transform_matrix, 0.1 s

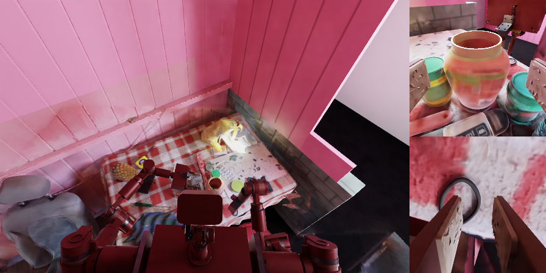R 347 -193 44, 5 5 -100, 71 -70 0, 20. L 456 41 142, -8 -97 -23, -100 8 0, 73. Camera -80 -17 1224, 63 2 -78, 3 -100 0
right matrix: 0.699 0.713 0.049 0.347 0.711 -0.701 0.054 -0.193 0.073 -0.003 -0.997 0.044; gripper: 0.020
left matrix: -0.021 -0.996 -0.082 0.456 -0.233 0.085 -0.969 0.041 0.972 -0.001 -0.234 0.142; gripper: 0.073

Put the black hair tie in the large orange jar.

right matrix: 0.699 0.713 0.049 0.346 0.711 -0.701 0.054 -0.193 0.073 -0.002 -0.997 0.037; gripper: 0.019
left matrix: -0.021 -0.997 -0.081 0.456 -0.230 0.083 -0.969 0.041 0.973 -0.002 -0.231 0.142; gripper: 0.074
